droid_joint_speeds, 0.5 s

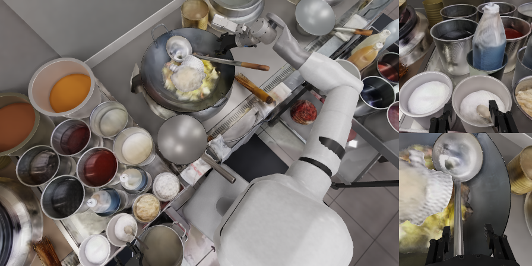R joints 18 75 -13 -86 39 45 31, 524 -502 297, 67 6 -74, 34 -91 23, 50. L joints 50 -9 -42 -132 -13 12 -38, 278 381 222, 94 -1 -33, -2 -100 -3, 53. Camera 195 34 1079, 17 -21 -96, -78 -63 0

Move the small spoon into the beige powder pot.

[0.00, 0.00, 0.00, 0.00, 0.00, 0.00, 0.00, 0.31, 0.68, -0.02, 0.55, 0.00, -0.13, -0.79, 0.59, 0.43]
